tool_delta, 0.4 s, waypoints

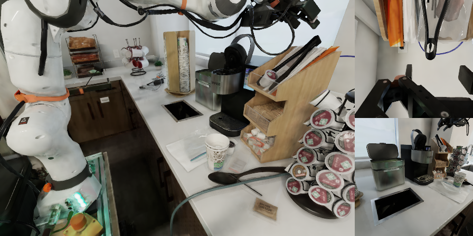R 400 24 594, 81 57 12, -15 0 99, 65. Camera 496, -3 48 87, 100 6 0

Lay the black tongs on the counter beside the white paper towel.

R501502539500500500492
